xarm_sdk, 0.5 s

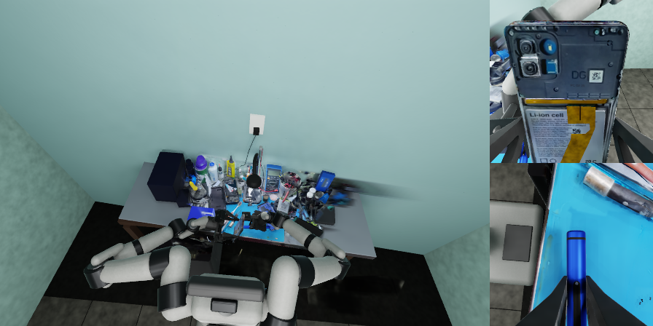R 398 -63 43, -5 51 -86, 100 8 0, 15. L 302 5 239, -1 -97 -24, -100 1 0, 75. Camera -100 -36 1203, 63 2 -78, 7 -100 3
right.set_servo_cartesian([398.4, -63.0, 43.0, -179.8, -30.6, 94.6])
right.set_gripper_position(143)
left.set_servo_cartesian([301.7, 4.5, 238.7, 179.2, -76.0, -89.7])
left.set_gripper_position(710)

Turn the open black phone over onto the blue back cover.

right.set_servo_cartesian([407.3, -28.3, 23.3, -180.2, -29.8, 95.5])
right.set_gripper_position(0)
left.set_servo_cartesian([303.7, 4.4, 240.1, 180.0, -76.7, -89.8])
left.set_gripper_position(592)
